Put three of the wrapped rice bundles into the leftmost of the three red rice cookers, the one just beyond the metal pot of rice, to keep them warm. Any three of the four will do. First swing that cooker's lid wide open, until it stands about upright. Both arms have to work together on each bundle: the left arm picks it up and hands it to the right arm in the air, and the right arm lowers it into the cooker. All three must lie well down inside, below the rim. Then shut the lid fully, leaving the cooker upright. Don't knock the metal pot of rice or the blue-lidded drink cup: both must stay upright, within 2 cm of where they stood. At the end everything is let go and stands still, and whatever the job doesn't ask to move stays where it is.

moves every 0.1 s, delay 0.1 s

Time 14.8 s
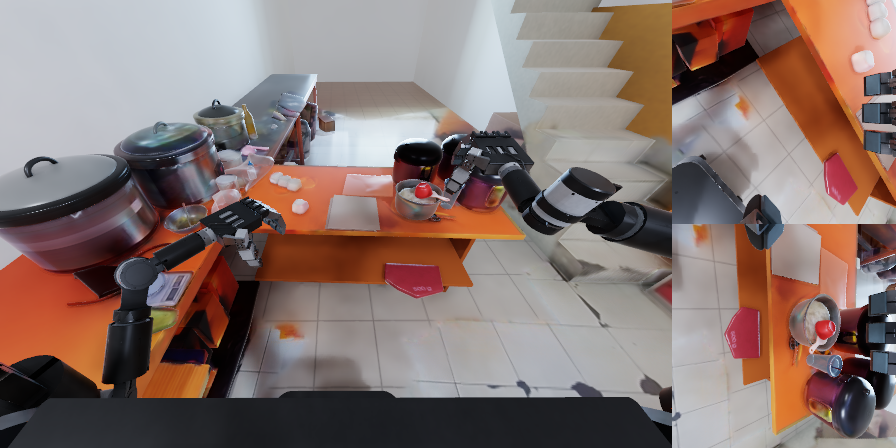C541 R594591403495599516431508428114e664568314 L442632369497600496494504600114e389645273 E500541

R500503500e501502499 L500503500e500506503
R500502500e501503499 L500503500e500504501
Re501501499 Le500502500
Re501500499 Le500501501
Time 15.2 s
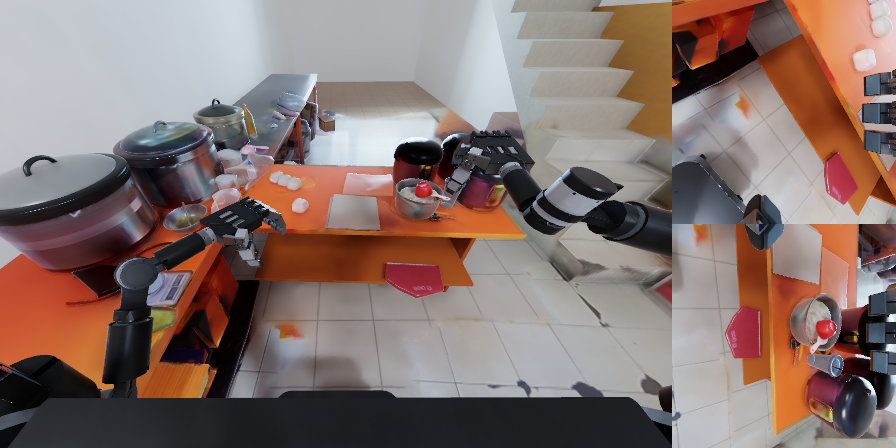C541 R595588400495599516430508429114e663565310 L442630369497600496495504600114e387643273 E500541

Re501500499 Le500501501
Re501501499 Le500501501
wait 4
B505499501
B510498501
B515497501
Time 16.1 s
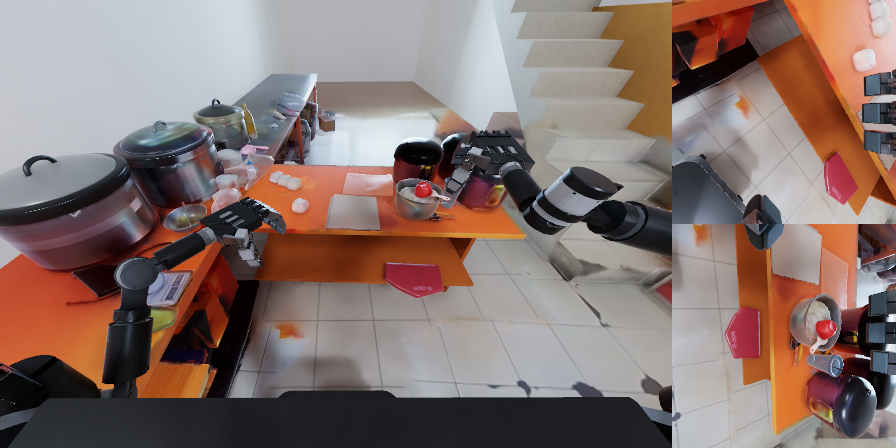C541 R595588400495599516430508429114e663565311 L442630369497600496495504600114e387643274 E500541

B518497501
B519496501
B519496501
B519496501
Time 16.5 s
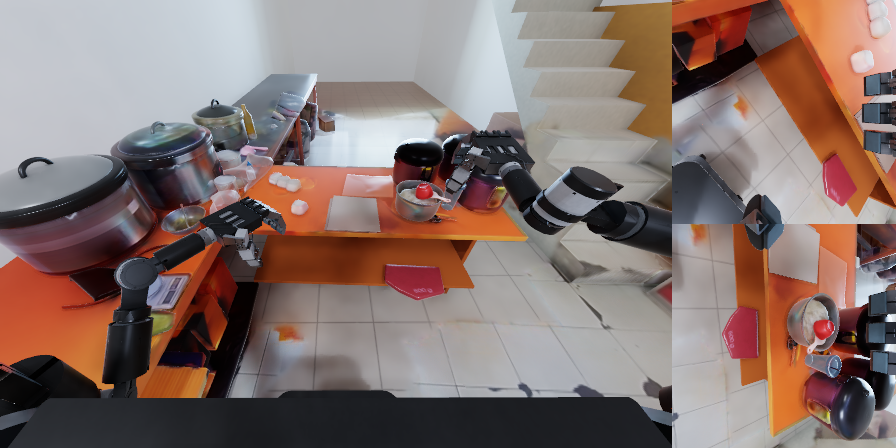C541 R594591403495599516431508428114e663568313 L441633369497600496494504600114e388646273 E500541

B519496501
B519496501
B520496501
B520496501
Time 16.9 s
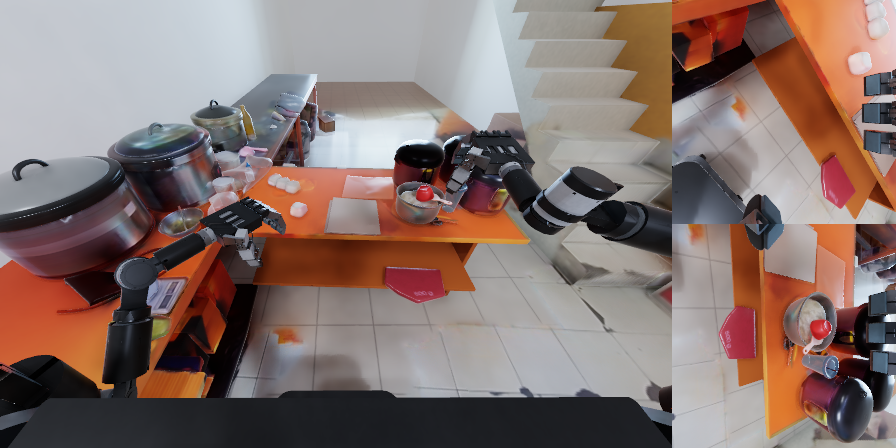C541 R594591402495599516431508428114e663568313 L441633369497600496494504600114e388646273 E500541

B520495501
B519495501
B519495501
B519496501
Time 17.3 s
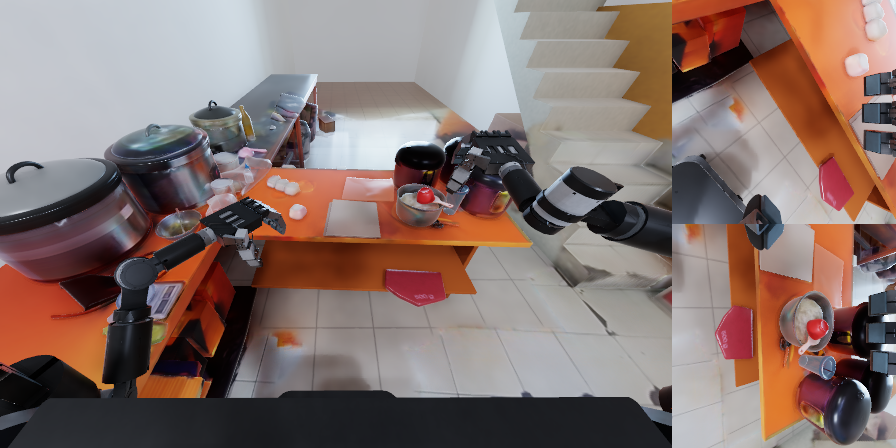C541 R599587405495599516432508427114e670564316 L447629369497600496493504600114e395642273 E500541

B519496501
B519496501
B519496501
B519496501
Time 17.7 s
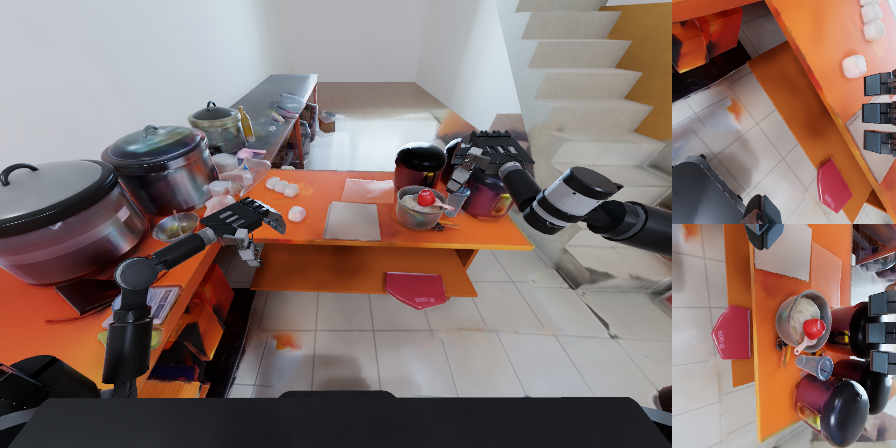C542 R595594404495599516431508428114e664571314 L443636371497600496494504600114e389649275 E500541

B519496501
B519496501
B519496501
B519495501
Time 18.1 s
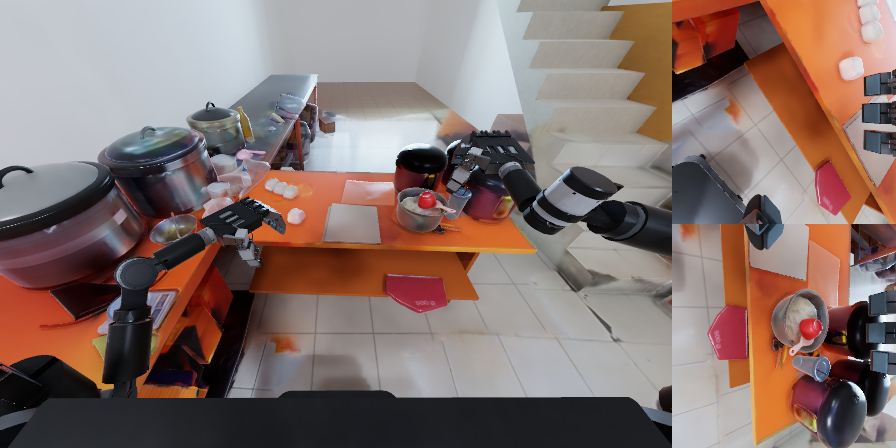C541 R593587407495599516431508429114e662564317 L440629375497600496495504600114e386642279 E500541

B519495501
B520495501
B520496501
B520496501
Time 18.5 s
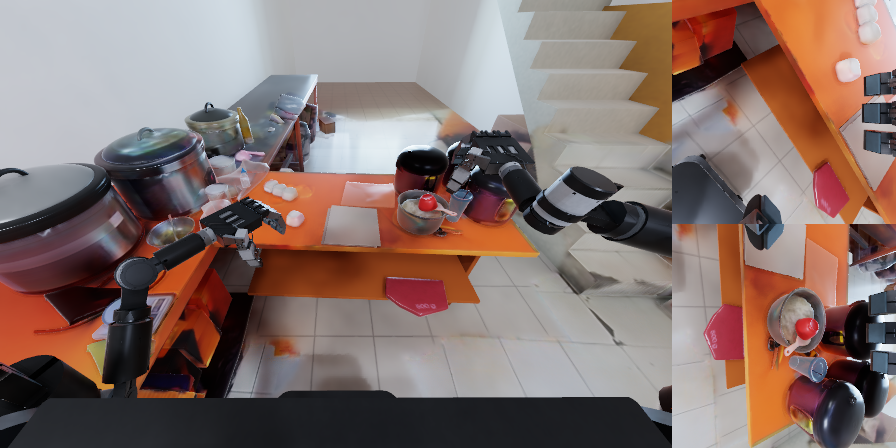C541 R595590405495599516430508429114e664567315 L442632373497600496495504600114e388645278 E500541

B519496501
B519496501
B519496501
B519496501
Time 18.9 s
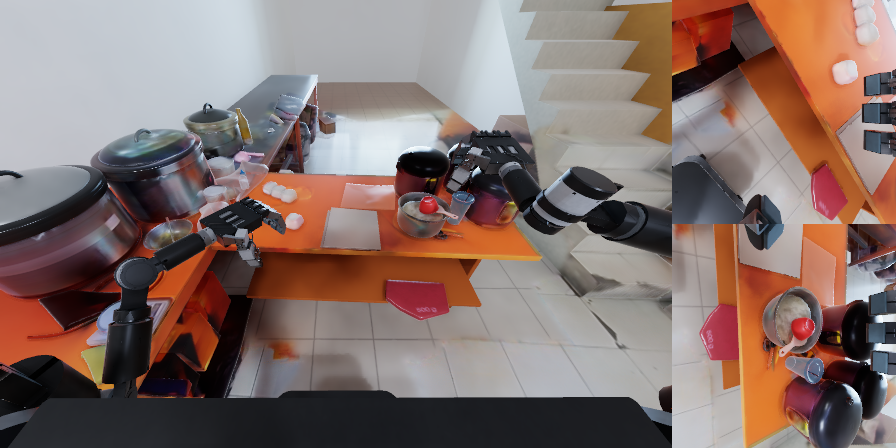C541 R594589408495599516431508428114e664566319 L441632374497600496494504600114e388644278 E500541

B519496501
B519495501
B519495501
B519495501
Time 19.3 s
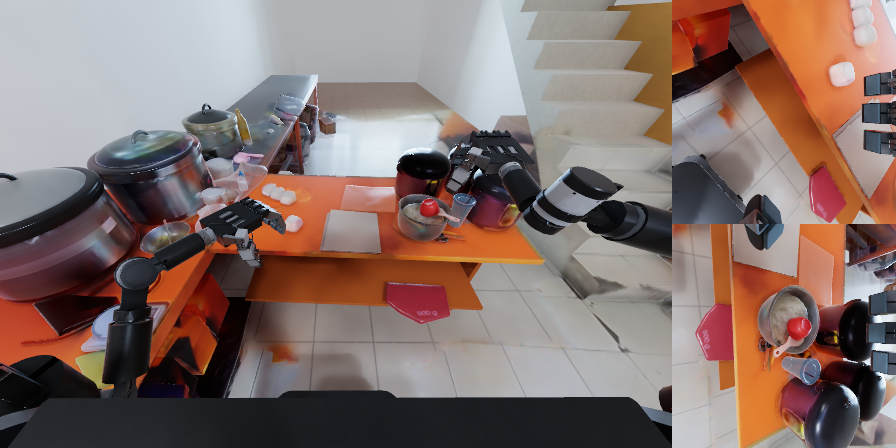C541 R597588404495599516430508429114e666564314 L444630372497600496495504600114e390642277 E500541

B519496501
B519496501
B519496501
B519496501
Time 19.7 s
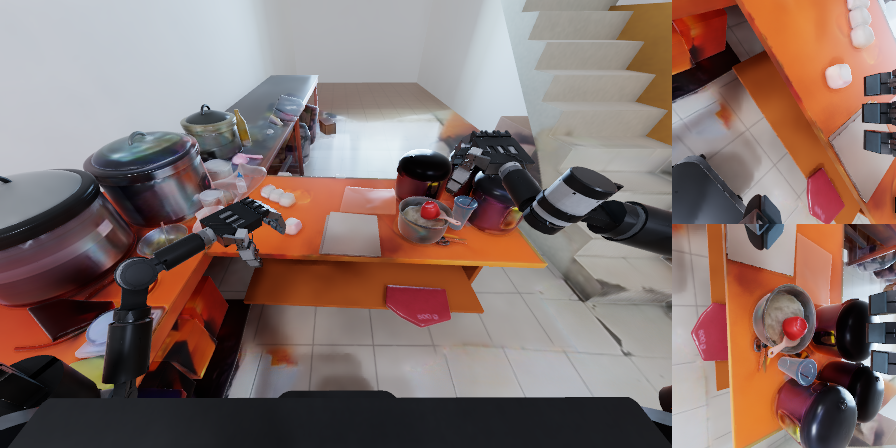C542 R593588407495599516431508428114e662565317 L440630374497600496494504600114e386643278 E500541

B520496501
B520496501
B520496501
B519496501
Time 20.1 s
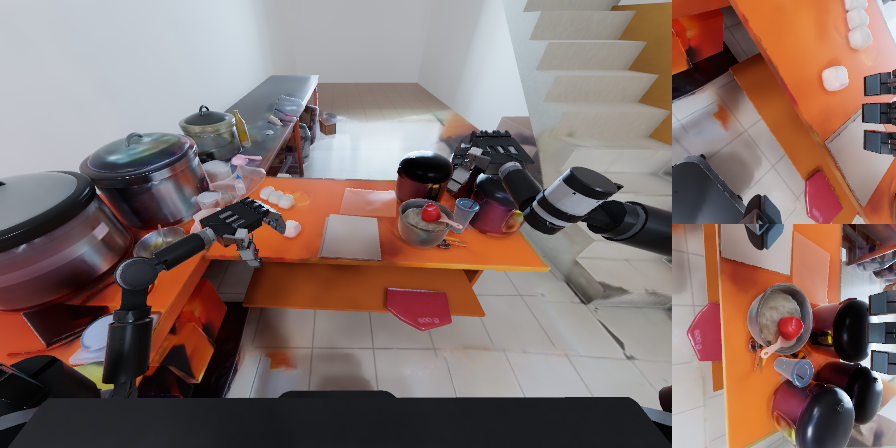C541 R594591406495599516431508428114e663568316 L441634373497600496494504600114e387646277 E500541

B519495501
B519495501
B519495501
B519496501
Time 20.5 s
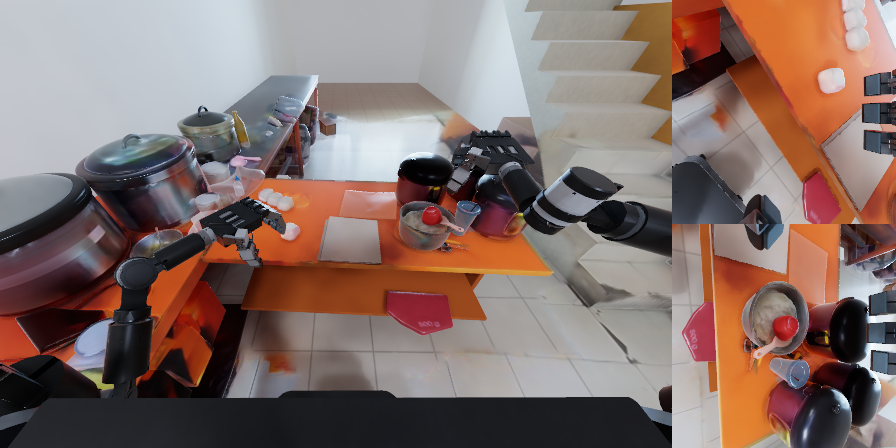C541 R594591405495599516431508428114e663568316 L441633372497600496494504600114e388646276 E500541

B519496501
B519496501
B519496502
B519496501
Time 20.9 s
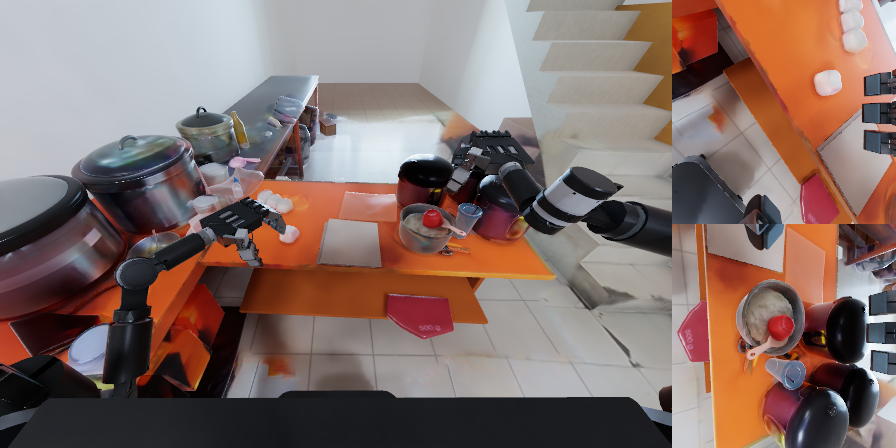C541 R594589407495599516431508428114e663566318 L441631374497600496494504600114e387644278 E500541

B519496501
B519496501
B519495501
B519495501
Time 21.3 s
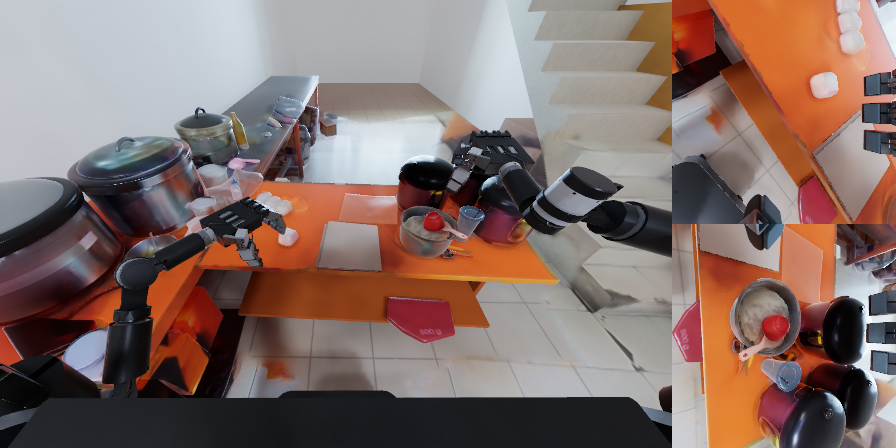C541 R596592406495599516431508428114e665569316 L443634373497600496495504600114e389647277 E500541

B520495501
B520496501
B520496501
B519496501
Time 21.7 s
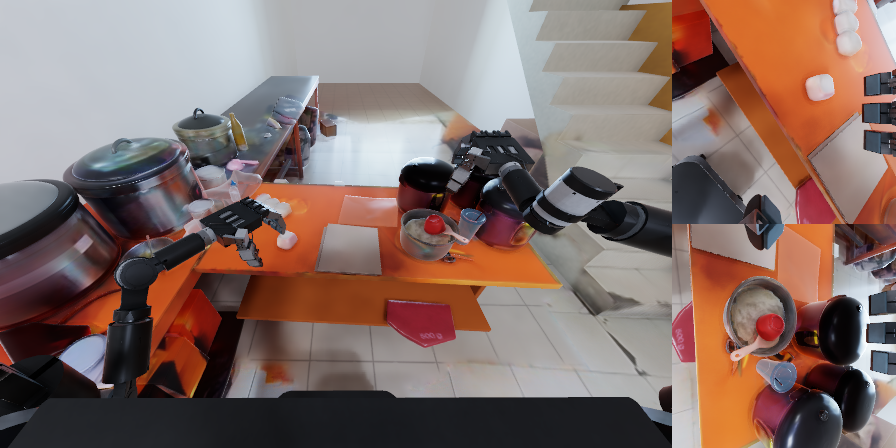C541 R595590404495599516431508428114e665567315 L442633370497600496494504600114e389645274 E500541

B519496501
B519496501
B519496501
B519496501
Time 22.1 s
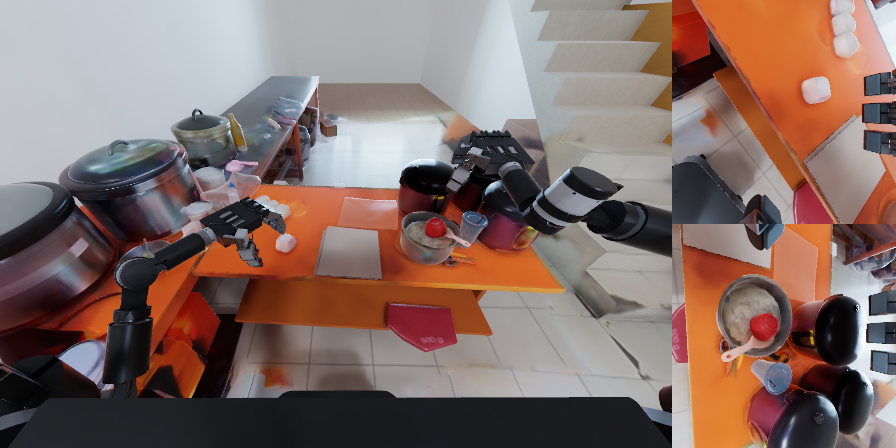C541 R594590402495599516431508428114e663566313 L441632369497600496494504600114e388644273 E500541

B519495501
B519495501
B519495501
B519496501
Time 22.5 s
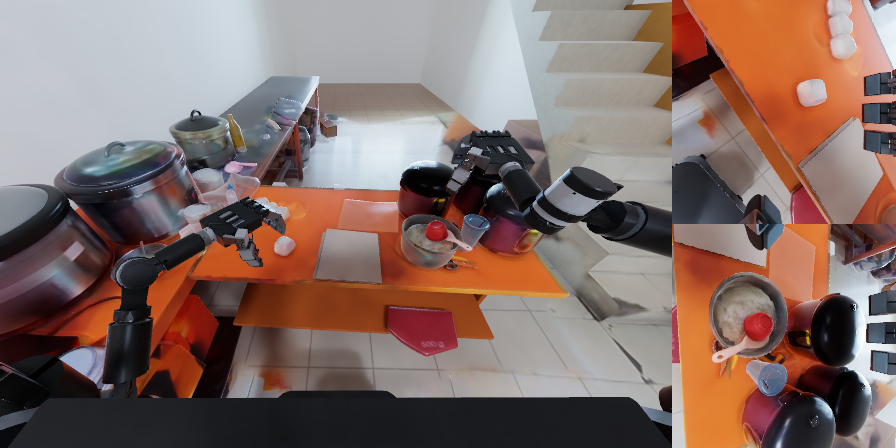C541 R596590403495599516430508429114e664567313 L443632371497600496495504600114e389645275 E500541

B519496501
B519496501
B519496501
B519496501
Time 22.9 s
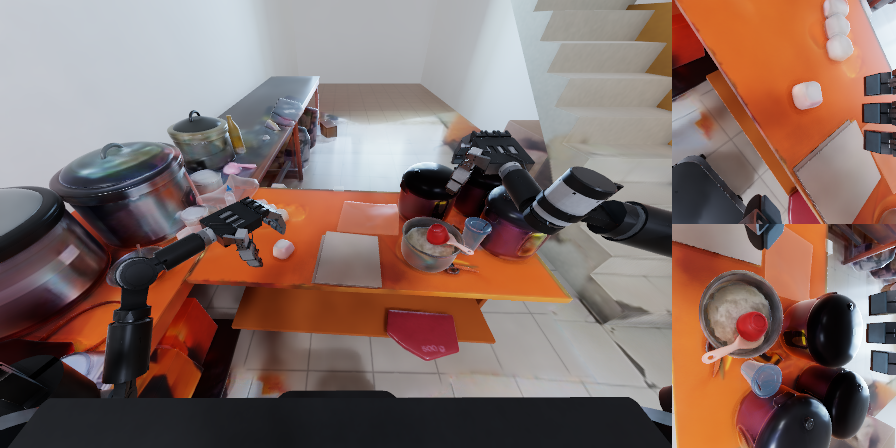C541 R590591403495599516430508429114e658567313 L437633371497600496495504600114e382645276 E500541

B520496501
B520496501
B520495501
B519495501
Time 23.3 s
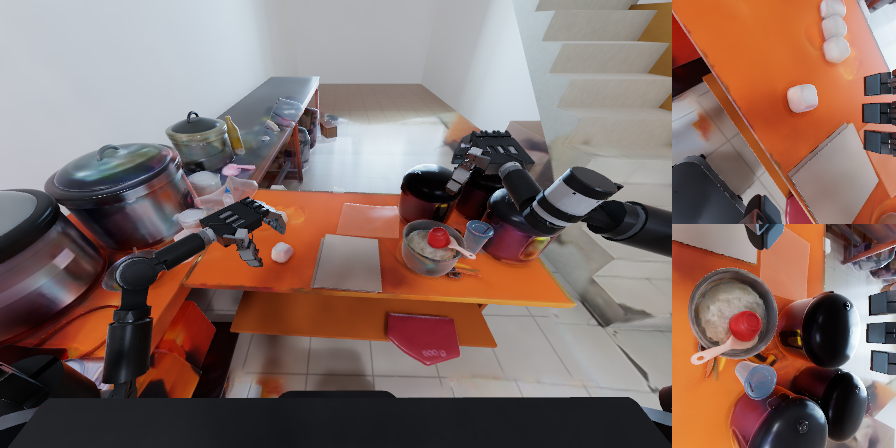C541 R594589403495599516430508429114e663566313 L441631371497600496495504600114e387644276 E500541

B519495502
B519496501
B519496501
B519496501
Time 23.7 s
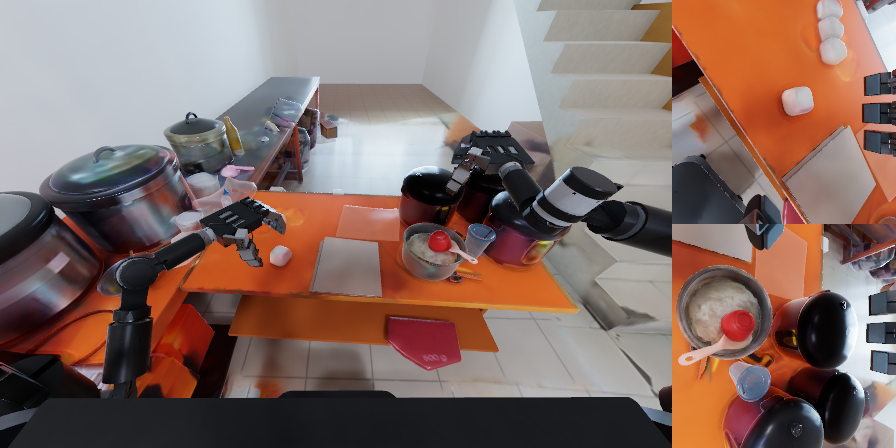C542 R598590401495599516431508428114e667567312 L445632368497600496494504600114e392645272 E500541

B519496501
B519496501
B519496501
B519496501
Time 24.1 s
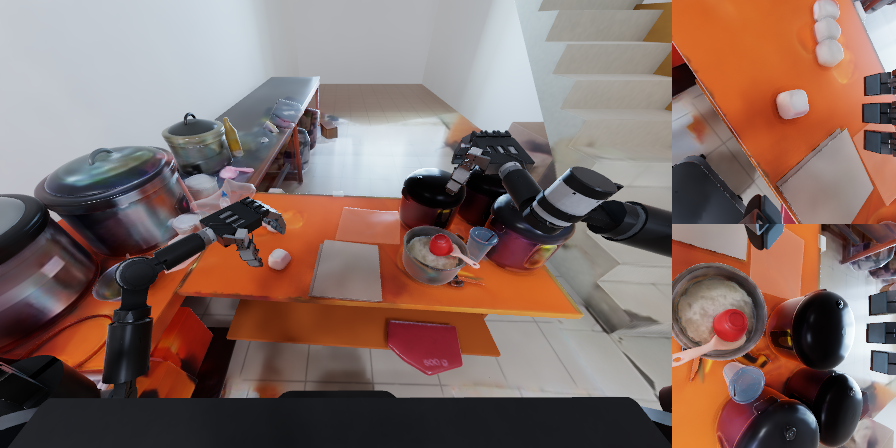C542 R590591405495599516431508428114e659568315 L437633372497600496495504600114e383646276 E500541

B519495502
B519495501
B519495501
B519496501
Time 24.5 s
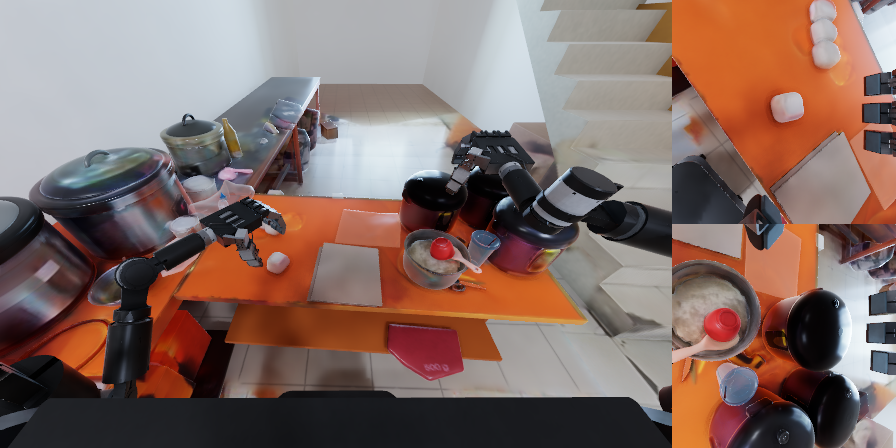C541 R595589405495599516430508429114e663566315 L442631374497600496495504600114e387644279 E500541

B519496501
B520496502
B520496501
B520496501
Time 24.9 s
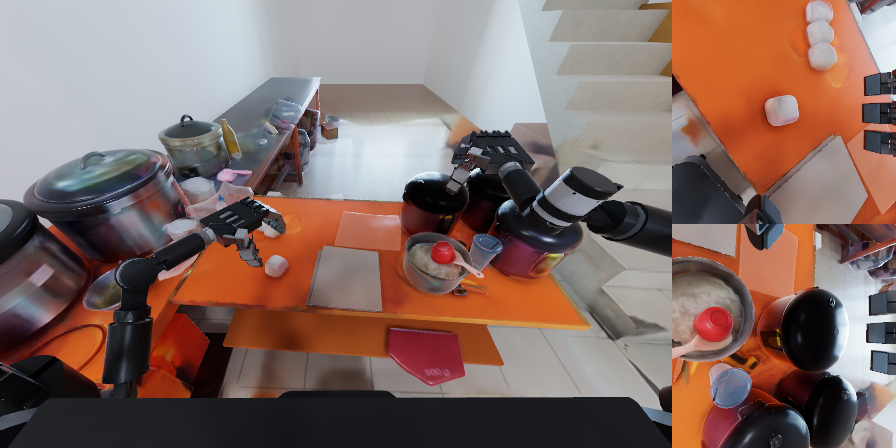C541 R597590403495599516431508428114e666567313 L444632370497600496494504600114e391645274 E500541

B519496501
B519496501
B519495501
B519495501
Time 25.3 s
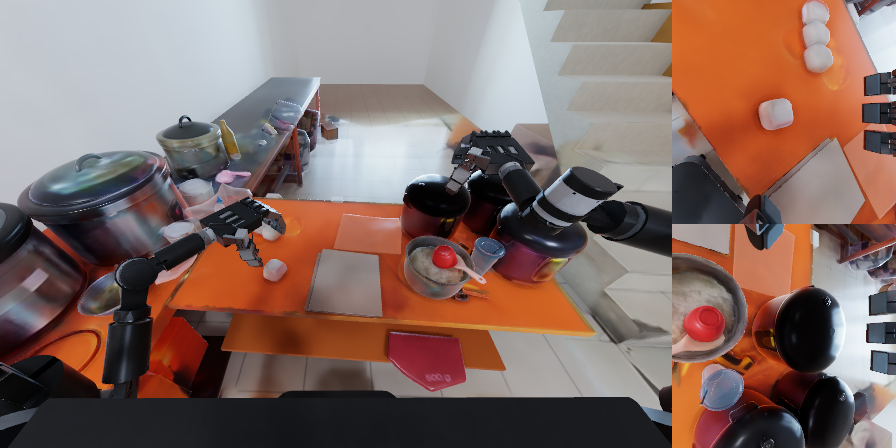C541 R595590405495599516431508428114e664566316 L442632372497600496494504600114e388644276 E500541

B519495501
B519496501
B519496501
B519496501
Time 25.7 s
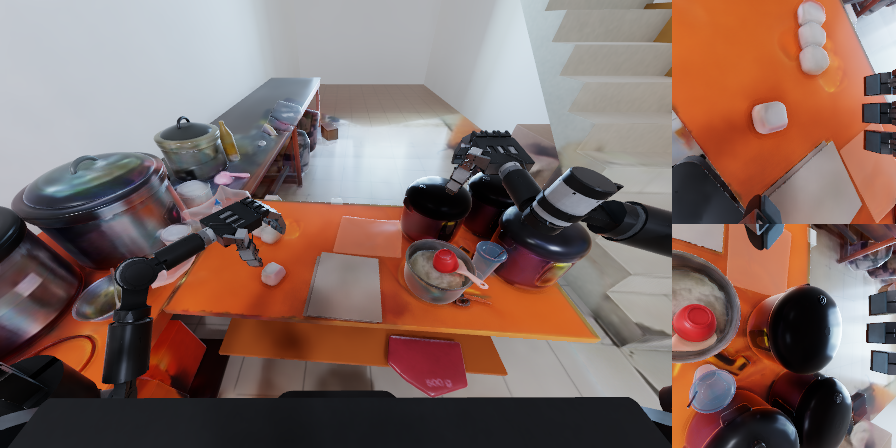C542 R594591403495599516431508428114e664567314 L441633369497600496494504600114e388645273 E500541

B519496501
B519496501
B519496501
B519496501
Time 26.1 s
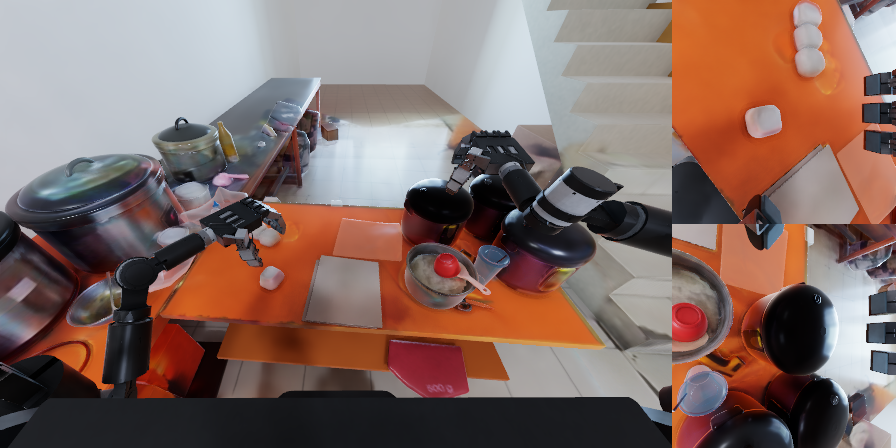C542 R594592403495599516431508428114e663569314 L441634370497600496494504600114e387647274 E500541

B519495501
B519495501
B519495501
B520496501
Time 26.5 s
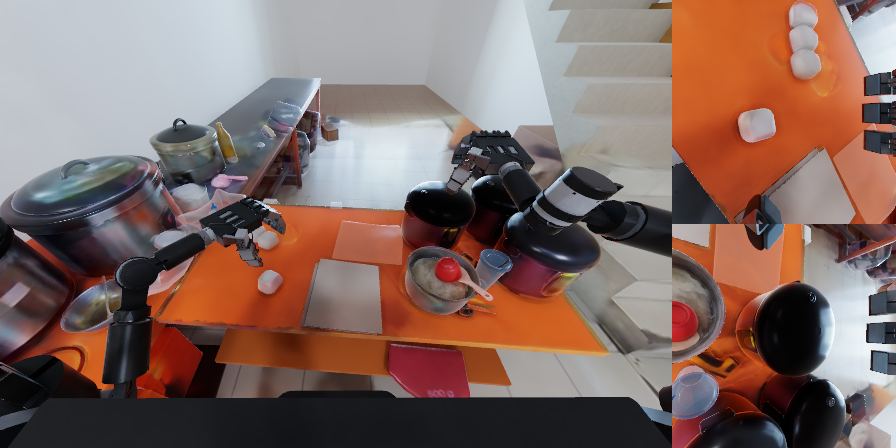C541 R595587406495599516432508427114e665564318 L443630371497600496493504600114e390642275 E500541

B520496501
B520496501
B519496501
B514496501
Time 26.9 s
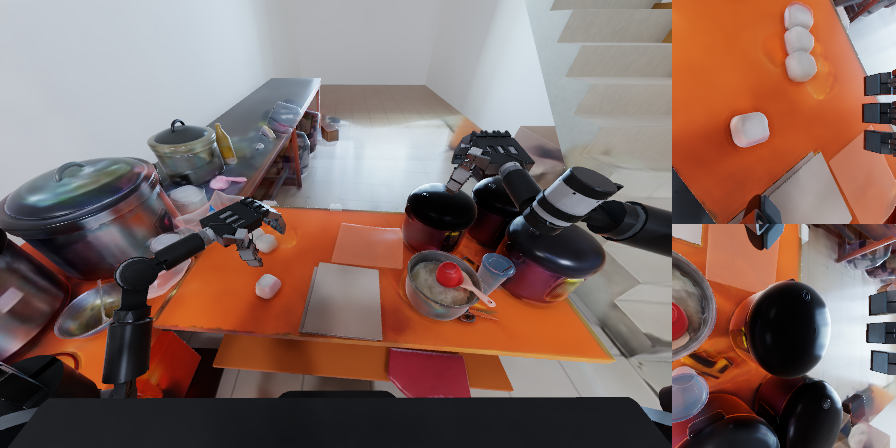C541 R595587407495599516431508428114e664564317 L442629374497600496494504600114e389642278 E500541

B509497501
B505498501
hold
hold
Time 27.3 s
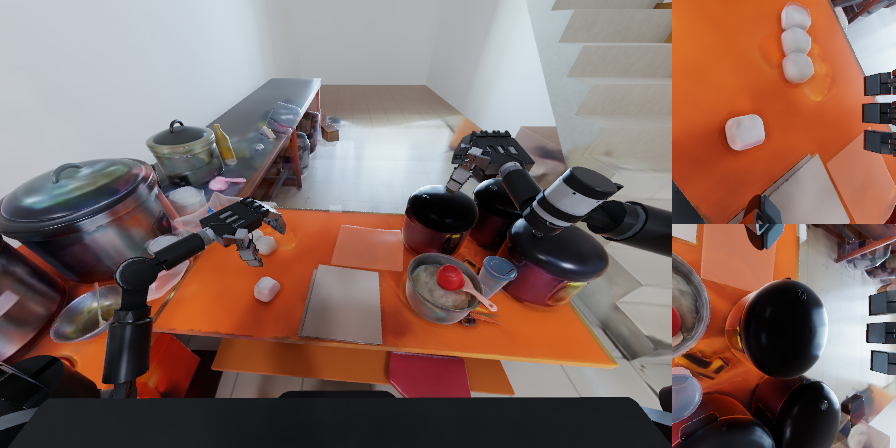C541 R595591406495599516431508428114e664568317 L442633372497600496494504600114e388646276 E500541

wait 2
R499504504500501500500 L498507499
R498506508500503499500 L496514498499499500500
R494514518499507496473 L492530495498498501500
R491521527498510494473 L488543494498497501500
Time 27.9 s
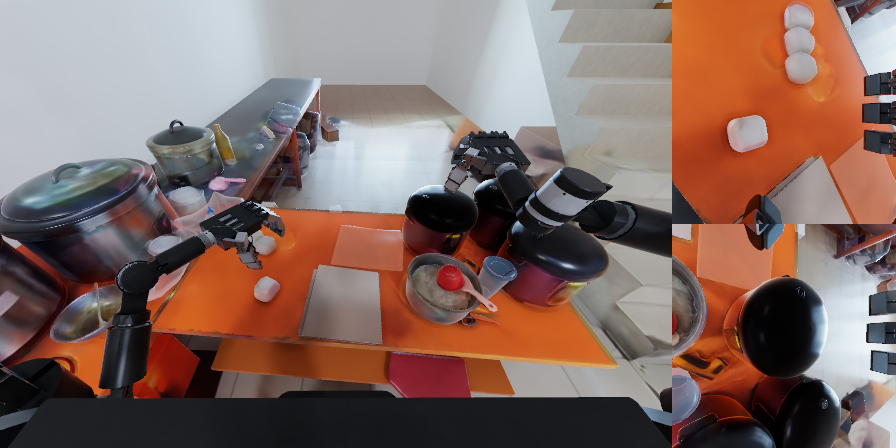C541 R595593409497599516428509431099e659569320 L440638372497600496493504600114e387646272 E500541

R487529536498513492505 L487547492498496501500
R484534544498515491500 L487547491498496501500
R483534543498515491500 L491534493498497500500
R483533540498514491500 L494521496
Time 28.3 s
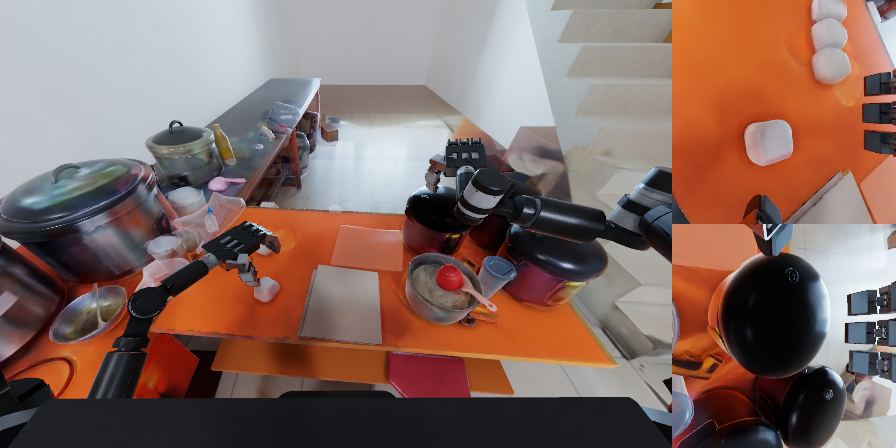C541 R591606426512599512417517447088e637574333 L435657369495600493487507599114e383647259 E500541

R485528533498512492500 L497509498
R486523527499510494500 Le504501500
R490516519499506496500 Le506501501
R493510512499504497500
